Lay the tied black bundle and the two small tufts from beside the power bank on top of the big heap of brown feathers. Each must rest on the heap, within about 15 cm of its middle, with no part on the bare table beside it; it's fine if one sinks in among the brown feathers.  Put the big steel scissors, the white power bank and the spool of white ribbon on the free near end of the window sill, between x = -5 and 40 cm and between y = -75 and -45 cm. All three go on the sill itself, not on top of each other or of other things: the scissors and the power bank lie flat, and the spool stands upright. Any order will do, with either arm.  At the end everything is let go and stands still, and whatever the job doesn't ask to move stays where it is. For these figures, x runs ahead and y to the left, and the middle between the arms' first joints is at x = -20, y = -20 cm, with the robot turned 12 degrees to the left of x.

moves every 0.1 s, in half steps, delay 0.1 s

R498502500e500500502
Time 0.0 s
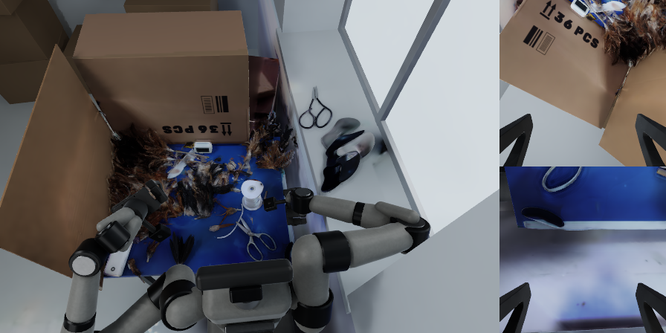C558 R536766367502600502494498600089e592679316 L425689350495561579418543462089e399718254

R496506500498502502500e497502506
R490516495494504503500e493506511
R484526495492506503500e490510519
R477534490489506505500e485514527
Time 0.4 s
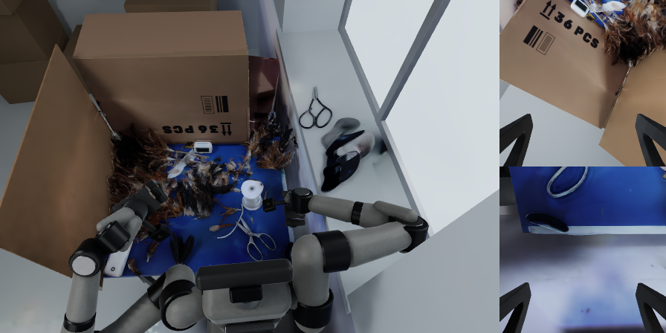C558 R533769364500600497496503600089e591680318 L425689350495561579418543462089e399718254

R469536489489506507500e481516530
R467540489487508507500e477516534
R461544484486510505500e470518539
R457546482486510505500e464520545
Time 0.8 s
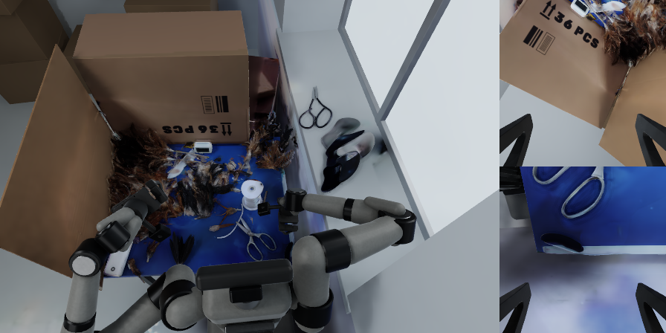C558 R527778360494599487502513599089e586684325 L425689350495561579418543462089e399718254

R454546480486510503500e458518546
R458546480484512501500e451518548
R454542482484512499500e445516549
R455540484486514495500e439514549
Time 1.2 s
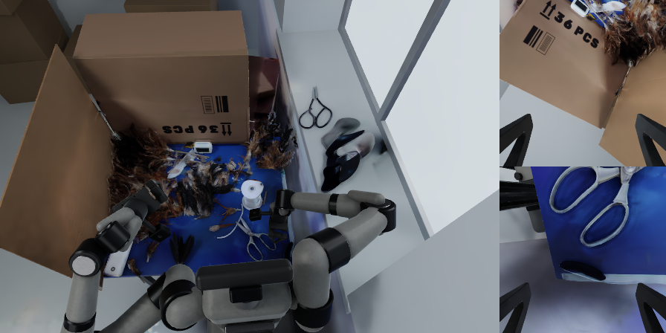C558 R518788354492596474511527596089e577688334 L425689350495561579418543462089e399718254

R457538486489514491500e433512546
R461534490491512489500e430508544
R464530495493512485500e426506539
R468524501496514484500e424502535
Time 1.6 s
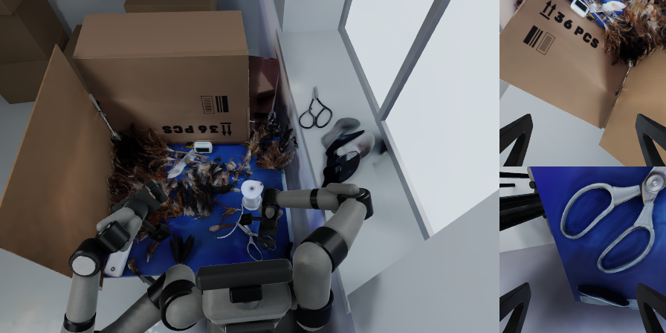C558 R510796350495594466523534591089e564691342 L425689350495561579418543462089e399718254

R467520505500514482500e421500531
R473516512502514480500e419496527
R472510517504512480500e420494521
R472504525508512481500e420492517
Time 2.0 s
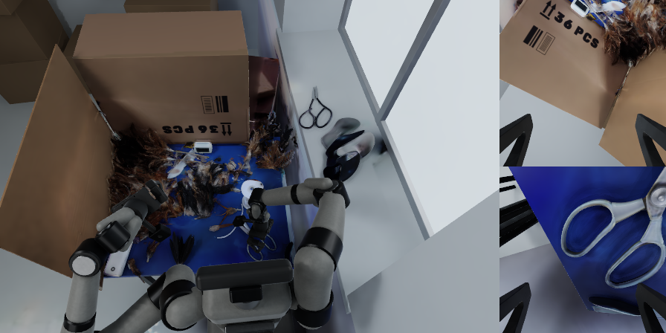C558 R505800350504594465537532587089e549692348 L425689350495561579418543462089e399718254

R471500529512512479500e423492511
R471496531512510481500e425492507
R471492531512510483500e431490504
R475490534514510483500e436490500
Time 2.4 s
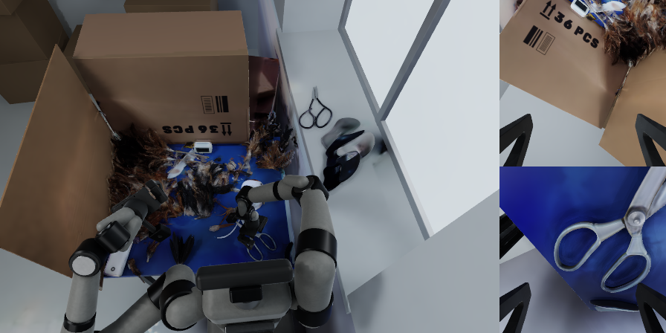C558 R498801355514595471549519585089e534690350 L425689350495561579418543462089e399718254

R475488534513508485500e442490497
R475486532513506487500e450490495
R479484528511506489500e458490494
R484486525509504491500e466490495
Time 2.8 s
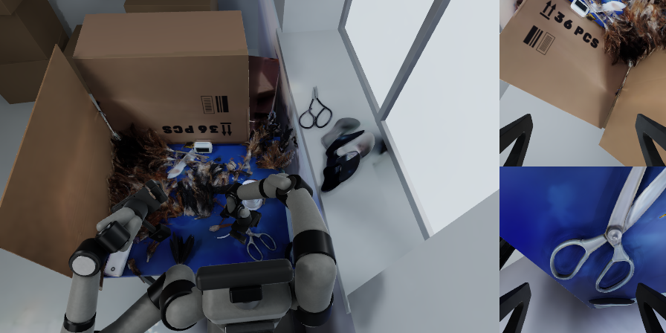C558 R493799360519595476554510583089e525689349 L425689350495561579418543462089e399718254

R490488521509502495500e476492496
R497492516506502497500e488492497
R503494512e494496499
R503496510
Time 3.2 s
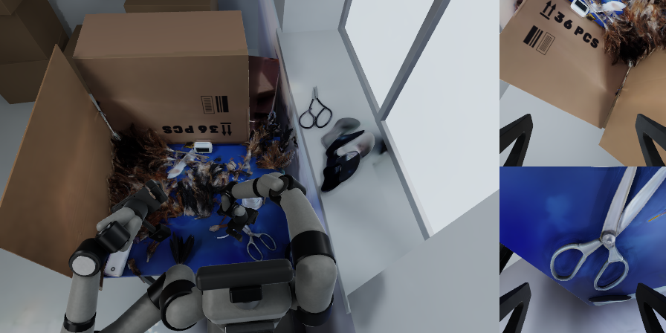C558 R492798361521595478555507583089e522689349 L425689350495561579418543462089e399718254

R503496508
R503496508
R503496508
R503498506
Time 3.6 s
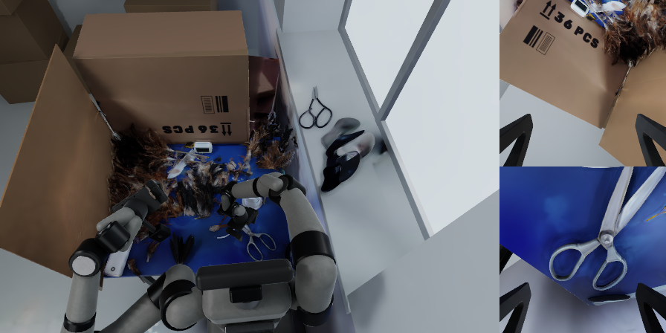C558 R492798361521595478555506583089e522689349 L425689350495561579418543462089e399718254

R502500504
R502500504
hold
hold
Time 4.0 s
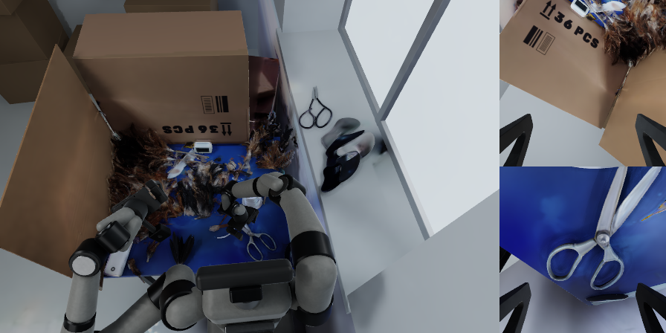C558 R492798362521595479556506583089e522689349 L425689350495561579418543462089e399718254

hold
R510532505500506500481
R521562512500512500481
R524580506498512500476
R520578496494512499488
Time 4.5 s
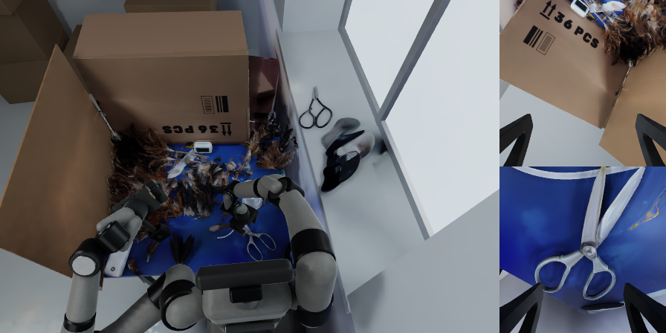C558 R496806366521595479561503579064e521695348 L425689350495561579418543462089e399718254

R505564494496506502493
R495556489
R491540487
R493526489
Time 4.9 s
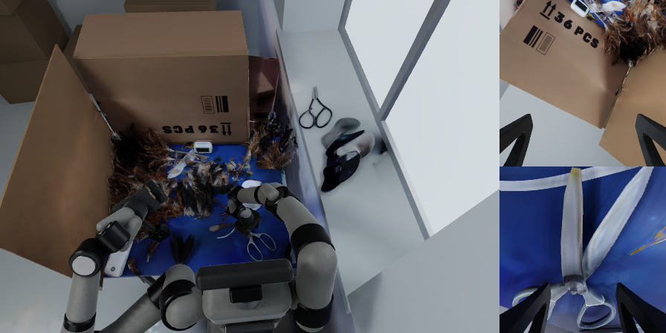C558 R497816366521595478563504578055e520703347 L425689350495561579418543462089e399718254

R497512494
R498506496
R498504496500500500460
R498504496500500502460
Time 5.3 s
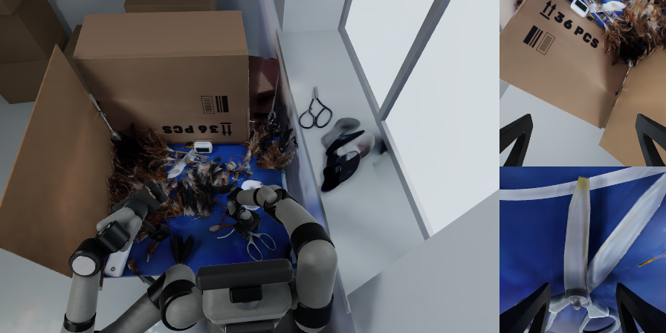C558 R497818366520595478563505578032e519705346 L425689350495561579418543462089e399718254

R498504496500500502460
R500502496498500500479
R499502494498500500481
R501502494498500500481
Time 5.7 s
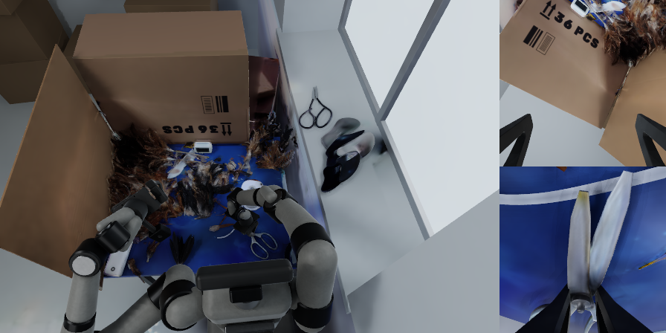C558 R496818366520596478563505578020e519704347 L425689350495561579418543462089e399718254

R500502496500500500481
hold
R500502496
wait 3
R502468498
R506436499
R519412512502504500490
R535404533506508499490
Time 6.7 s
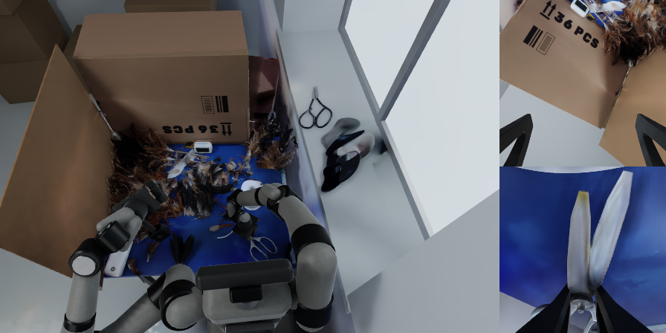C558 R496810361519595475562508578020e524698348 L425689350495561579418543462089e399718254

R561396532504516496490
R574388525504520498490e557388495
R590382530506522499490e562380484
R601382536506524499490
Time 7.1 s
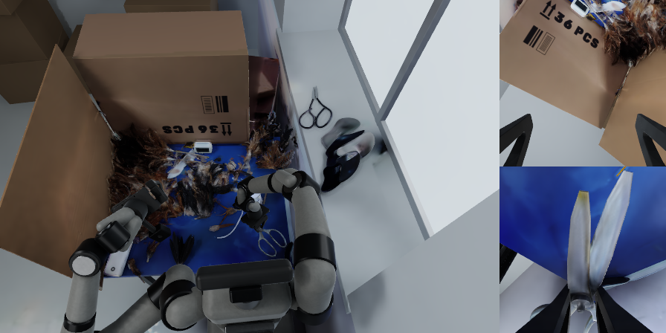C558 R510791363518595473570507571020e534680348 L425689350495561579418543462089e399718254

R600384529504526498490
R600384523504524498490
R603390520504524498490
R609396520504526500490
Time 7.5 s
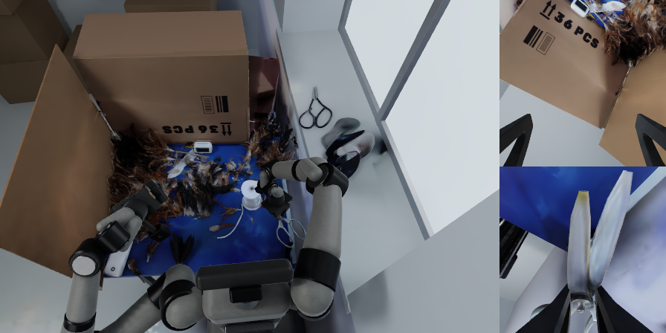C558 R531768367512595471582506556020e549661339 L425689350495561579418543462089e399718254

R621410517504526498490
R627422514502526498490
R632440510502526500490e573482451
R636450511502526500490e571492454
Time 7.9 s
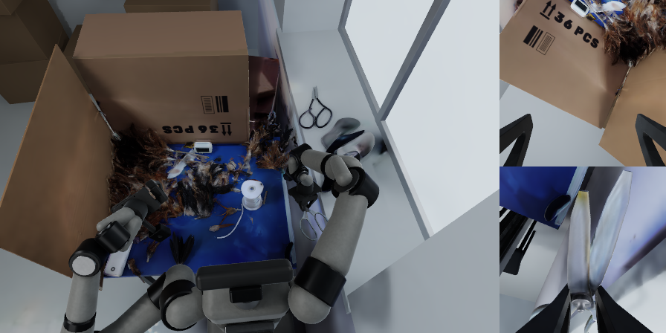C558 R552757368509595469589506545020e560655331 L425689350495561579418543462089e399718254

R642466509504528500490
R642480503502526500490
R641490501502526500490
R638490503502526500490
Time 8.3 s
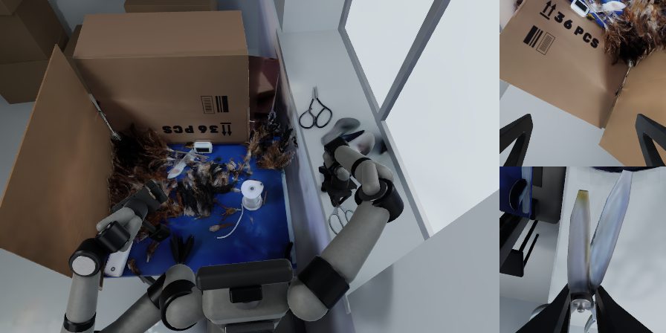C558 R584752369504595469596505527020e570656326 L425689350495561579418543462089e399718254

R638494505502524500490
R638496505502522500490
R618510501502518498490
R598520501502514498490
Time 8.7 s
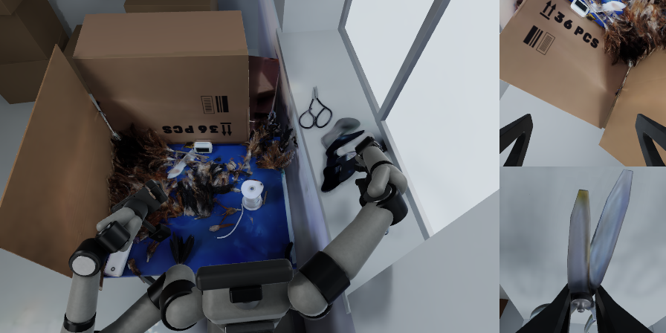C558 R607753370500595469599505514020e573661327 L425689350495561579418543462089e399718254

R566536504500508500490
R548546504
R521542508
R511530509
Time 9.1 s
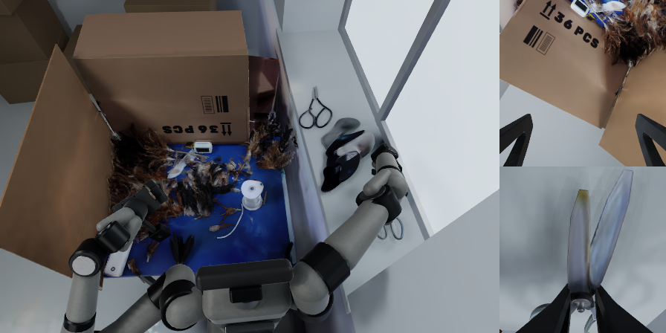C558 R618762368499595468599505510020e574669330 L425689350495561579418543462089e399718254

R505518509
R505512513
R501504512
R499502508
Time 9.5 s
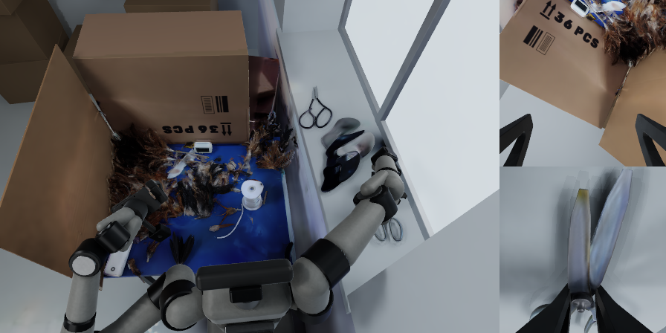C558 R619765369498595468599505509020e574672332 L425689350495561579418543462089e399718254

R499502506
R499502506
R499502506
R499502508
R499500506
R499500506
R499502506504498500526
R499502506504498500526
R497500506502500502522
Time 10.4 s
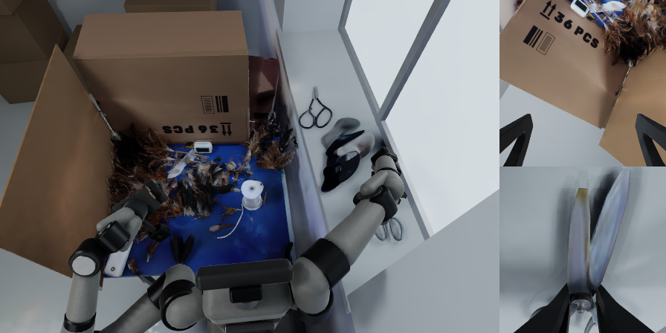C558 R617765370498595469599505510040e574672332 L425689350495561579418543462089e399718254

R500500500500500500506
R500500500
R500498498
R500496500
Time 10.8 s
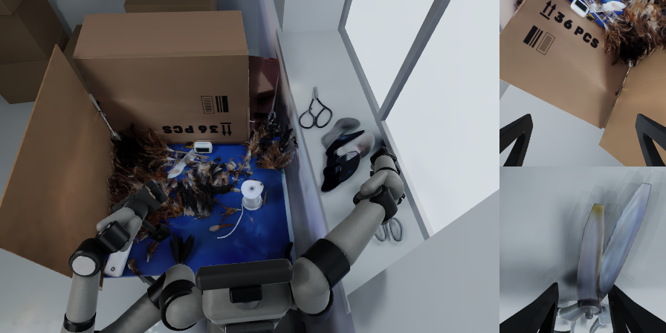C558 R617765370498595469599505510043e574672332 L425689350495561579418543462089e399718254

R498494500
R498494500
R500494502
R500494502
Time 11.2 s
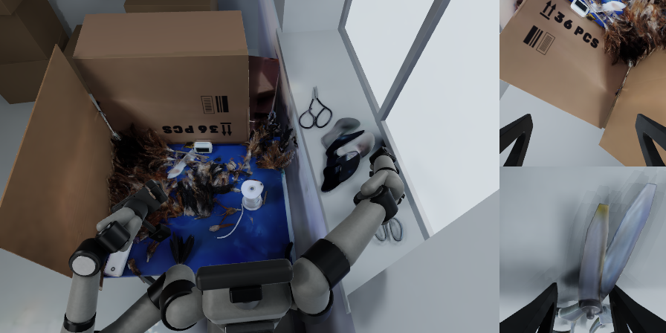C558 R617765370499595469599505511044e574671332 L425689350495561579418543462089e399718254

R500494502
R500460504
R497430506
R492406517
R487404527506500499500
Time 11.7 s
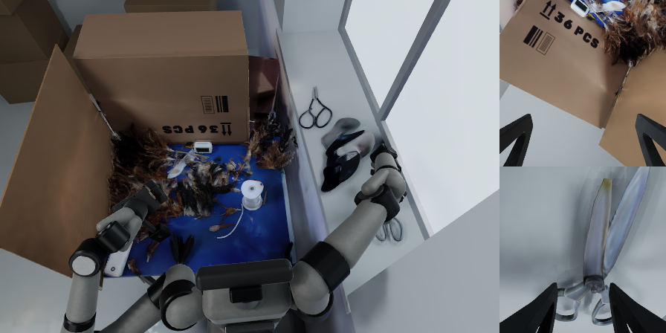C558 R617753370498595469599505509044e572665329 L425689350495561579418543462089e399718254

R472402540512498499500
R459398554518496498500
R452392566522498498500
R450394568522498498500
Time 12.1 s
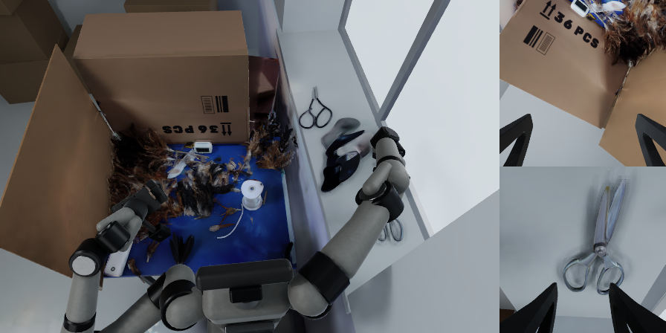C558 R610734379500598479599502511044e568656327 L425689350495561579418543462089e399718254

R445396571522498498500
R445394573522498498500
R468430545514498497500
R486472519506498499500
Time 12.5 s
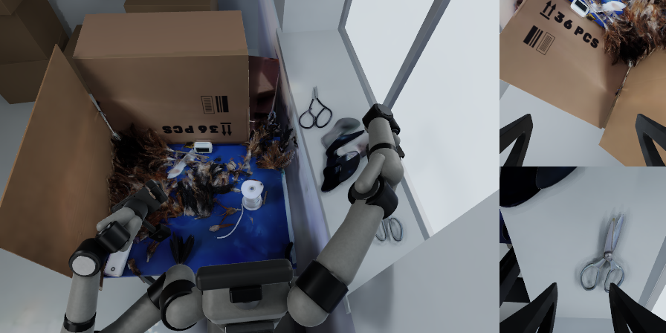C558 R601718391501600491599500513044e564651326 L425689350495561579418543462089e399718254

R500496502
hold
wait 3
L483530510487486487500
L466560519474470475500
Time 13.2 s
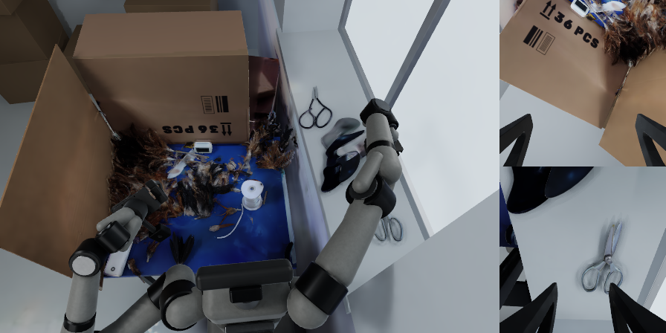C558 R601718391501600491599500513044e562650326 L424690351495562578421546459089e398718254

L458582524463464468500
L460582522465464471500e489500515
L460580522465464471500e488498519
L462572519466464473500
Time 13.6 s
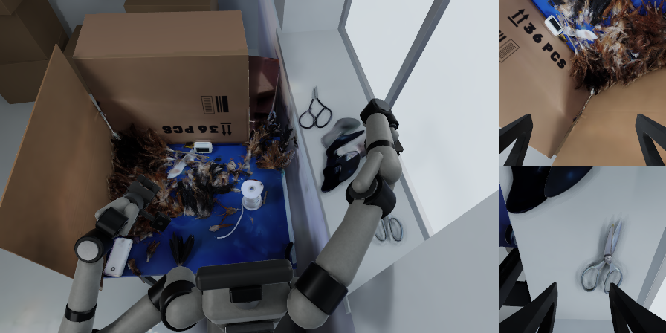C558 R601718391501600491599500513044e562650326 L416707356494581558447547429089e397717255

L462570517468464473500
L462578515465464469500
L465578511465464469500
L465578509465464471500
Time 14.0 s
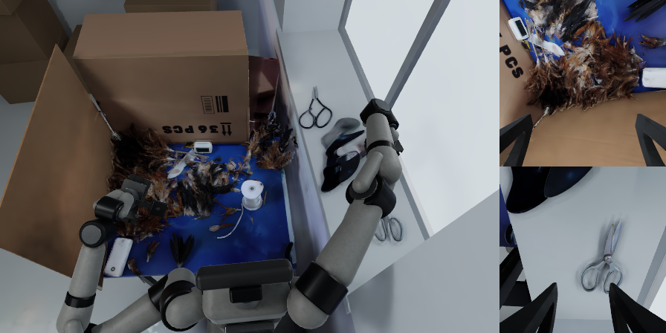C558 R601718391501600491599500513044e562650326 L408722359502593536480535408089e394714259

L469578505465464471500
L471578505465464471500
L474578502467464471500
L476578498467464469500
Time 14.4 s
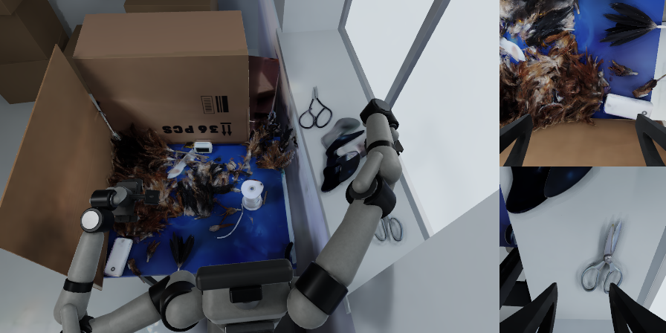C558 R601718391501600491599500513044e562650326 L402738360516598516511514402089e391712263

L478582496473460471500
L478586496480454478500e497518506
L481594492491448485492e507532489
L478586494501444490492
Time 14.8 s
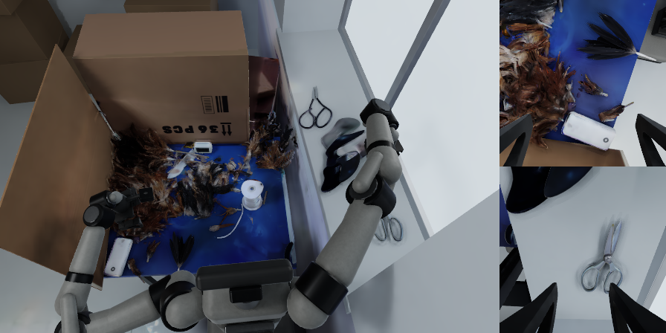C558 R601718391501600491599500513044e562650326 L397756359527596510544498410083e391714264

L475584492505444494489
L484602480499444490494
L493606471497444488490
L491602471499442490494e528556475
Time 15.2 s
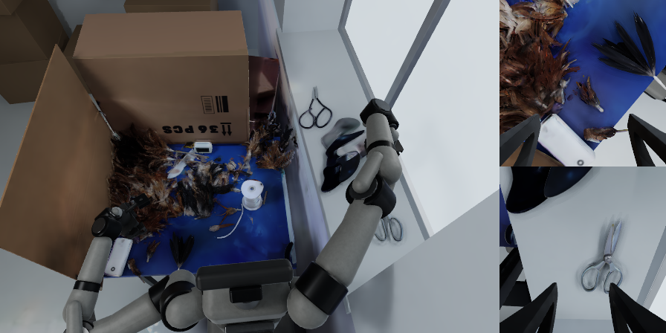C558 R601718391501600491599500513044e562650326 L393773356525595520572495431072e394720260

L495598469501444492491e537568473
L495592471503442492494
L490586473503442492490
L499594466501442488494
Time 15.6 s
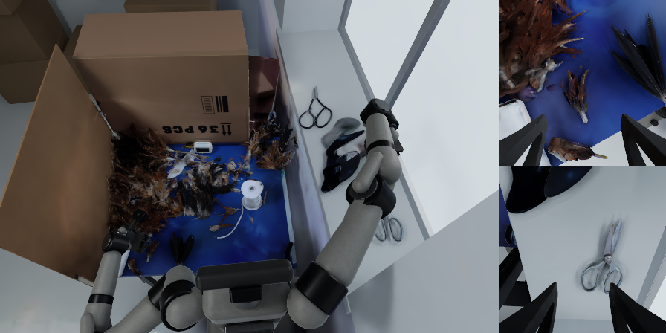C558 R601718391501600491599500513044e562650326 L392793349520593529593491464061e401731255

L500558478501464492500
L497520492500486498500
L495494508
L495496506
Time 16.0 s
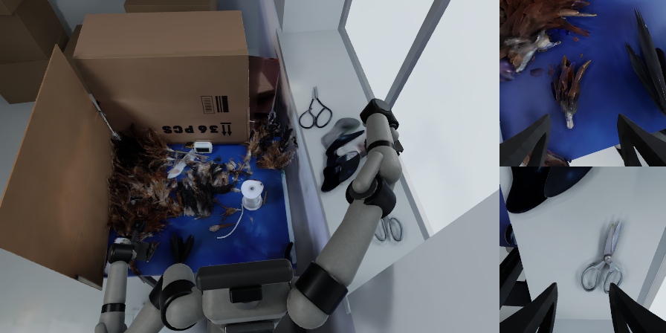C558 R601718391501600491599500513044e562650326 L393802345520593532597487479057e407739253

L496498502
L496498502
hold
L494526501501498508500
L487552505502496516500
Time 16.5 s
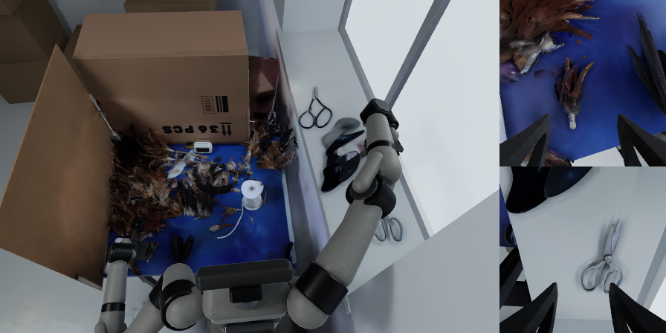C558 R601718391501600491599500513044e562650326 L391802346516593533597490480057e408739253

L491564505500496518493
L488562503501492516493
L493550505503496508495
L495542506
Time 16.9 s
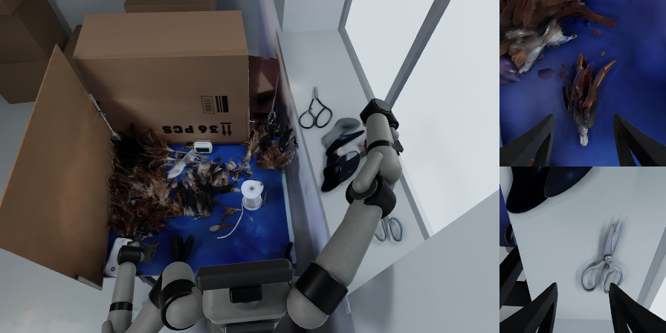C558 R601718391501600491599500513044e562650326 L390814347506594533598500482050e409742254

L496526502
L500510502
L500500504
hold
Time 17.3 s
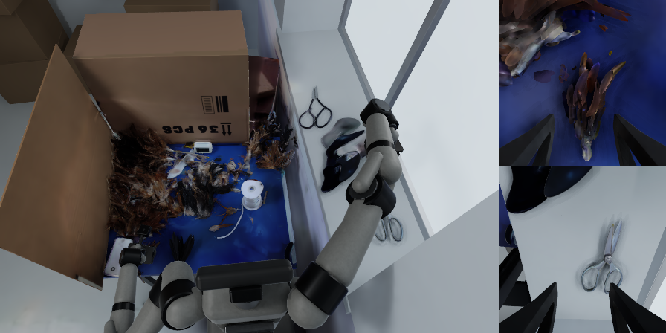C558 R601718391501600491599500513044e562650326 L390817347506594533598500483050e410743255

hold
hold
L502506502
L502510502
L500512500
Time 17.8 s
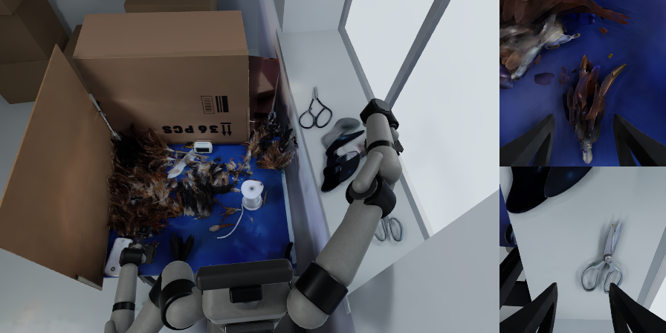C558 R601718391501600491599500513044e562650326 L390818347506594534598500482050e410743255

L498510500
L500508500
L500508500
L500500500
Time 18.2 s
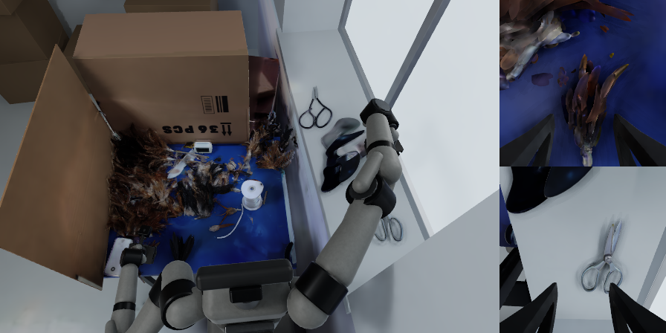C558 R601718391501600491599500513044e562650326 L390819347506594534598500482050e410744255

hold
L500500498
L500498498
L500496496
L502496496
L500496496
L502496498500500500460
L500496500500500500460
L502498500500500500463
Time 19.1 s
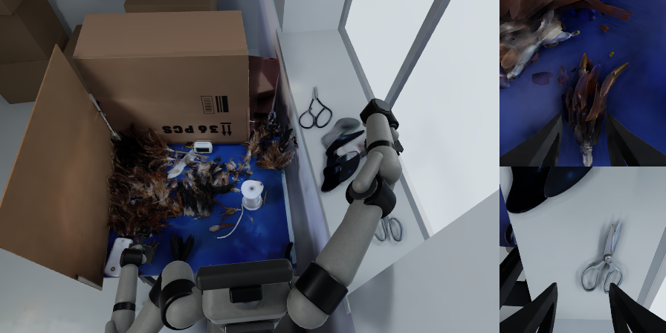C558 R601718391501600491599500513044e562650326 L390819347506594534598501482021e410743255

L500498498500500500480
L500498498500500500480
L500498498500500500480
hold
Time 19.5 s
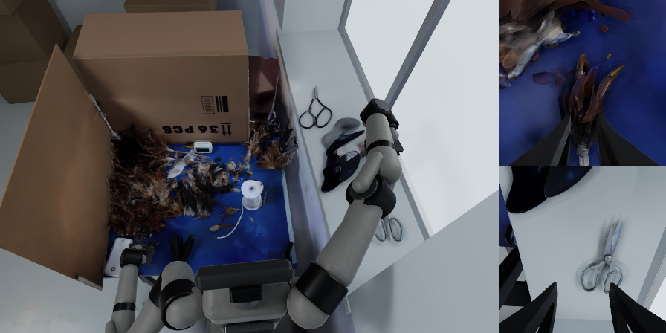C558 R601718391501600491599500513044e562650326 L390818347505594534598501482021e410743255

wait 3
L495456508500496498490
L493410515502494498490
L484392539506494499490
L483402553504494498490
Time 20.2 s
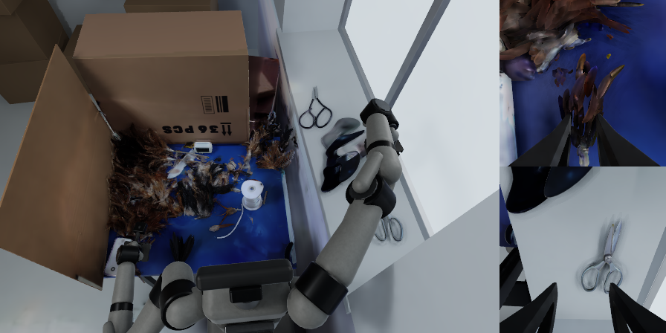C558 R601718391501600491599500513044e562650326 L387805349503593535599502487021e409742257

L467428575504492498490
L453442598506494499490
L446470605504494498490
L444486603504492498490
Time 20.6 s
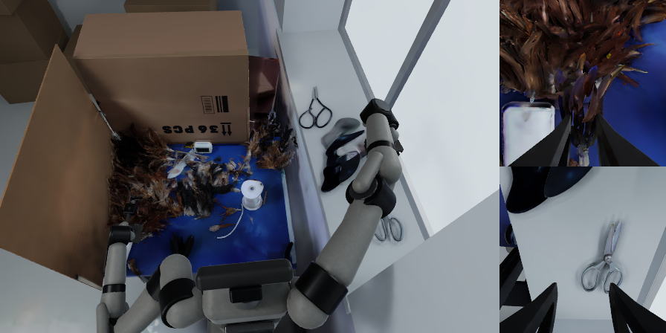C558 R601718391501600491599500513044e562650326 L379795367503593537600499493021e403738273

L444490609506494501490
L435484612508492503490
L449490598506494503490
L458498582506496503490
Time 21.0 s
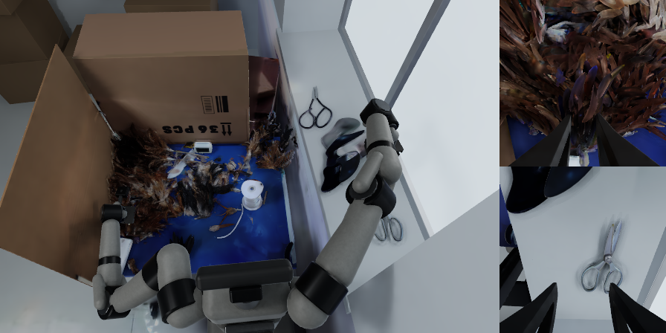C558 R601718391501600491599500513044e562650326 L368794383501592539600500498021e400734289

L474512562
L484526545
L491534533
L493536531
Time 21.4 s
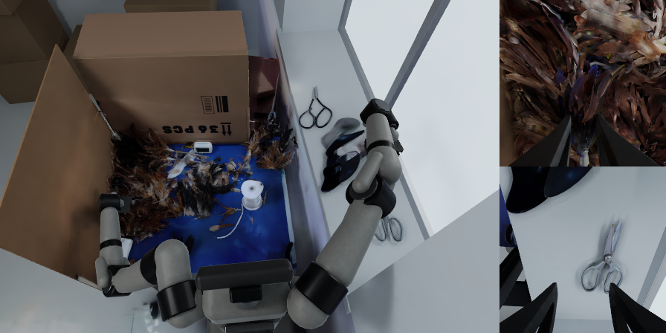C558 R601718391501600491599500513044e562650326 L363799392499592540600501499021e401730301

L500520522500502498522
L507502515502502498522
L507498509502502500520
L504500504500502500505
